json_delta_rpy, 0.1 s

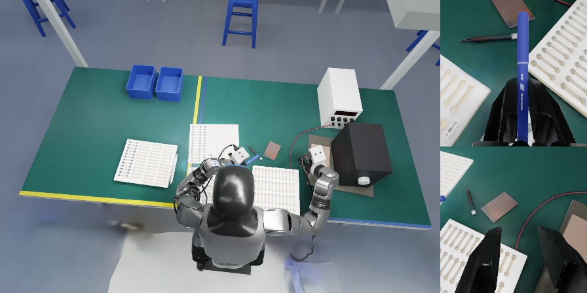R 301 -281 171, 73 36 -58, 44 -90 0, 36. L 289 -49 79, 41 -62 -67, -79 -61 7, 9. Camera -188 42 1165, 46 2 -89, 9 -100 2

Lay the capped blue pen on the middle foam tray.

{"left": {"position": {"x": -8.8, "y": -23.4, "z": -0.6}, "rotation": {"roll": 1.9, "pitch": 0.3, "yaw": -5.4}, "grip": 0.00}}
